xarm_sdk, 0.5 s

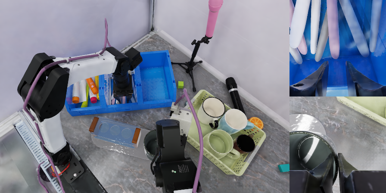R 312 43 138, 55 28 -79, 50 -87 3, 7. L 332 322 41, 3 5 -100, 74 -67 -1, 24. Camera 145 -3 767, 32 33 -89, 73 -69 0
right.set_servo_cartesian([311.9, 43.2, 138.1, 177.5, -38.0, 31.5])
right.set_gripper_position(75)
left.set_servo_cartesian([331.6, 322.0, 41.1, -179.5, -3.5, 48.1])
left.set_gripper_position(239)

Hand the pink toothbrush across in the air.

right.set_servo_cartesian([322.8, 58.6, 125.0, 179.5, -44.1, 28.3])
right.set_gripper_position(0)
left.set_gripper_position(240)
